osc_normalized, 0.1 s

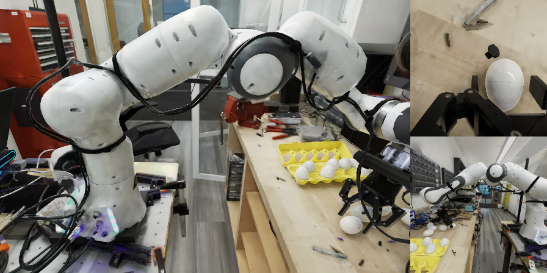R 634 -54 31, -47 -19 -86, -40 92 2, 64. Camera 207 -469 497, 4 89 -44, 100 -4 2

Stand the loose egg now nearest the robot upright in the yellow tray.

[0.000, 0.000, 0.000, 0.000, 0.000, 0.000, -0.45]
